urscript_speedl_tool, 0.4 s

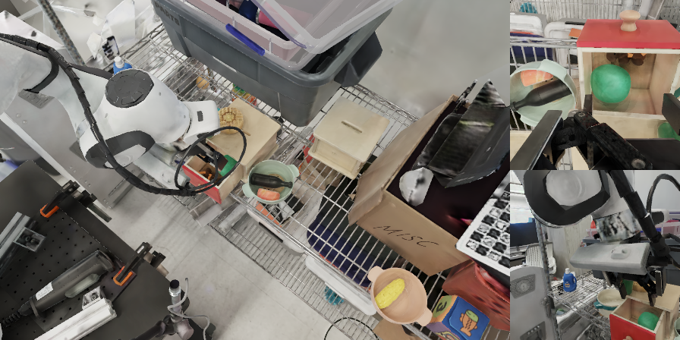R -115 749 416, 23 96 18, -80 8 59, 70. Camera 891, -1 89 46, 100 1 0

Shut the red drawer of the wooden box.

speedl(in_tool([0.136, -0.004, 0.114, -0.11, 0.32, 0.03]), a=5)
rq_move(213)
